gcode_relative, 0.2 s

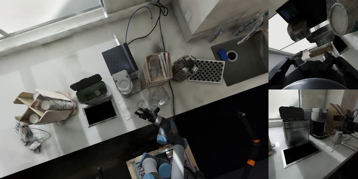R 513 43 211, 70 71 8, -26 36 -90, 85. Camera 534 61 1531, 11 -4 -99, -35 -93 0

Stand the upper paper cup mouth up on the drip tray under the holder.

G91 G1 X0.4 Y-1.6 Z0.4 A0.8 B0.3 C-0.2 S85.0
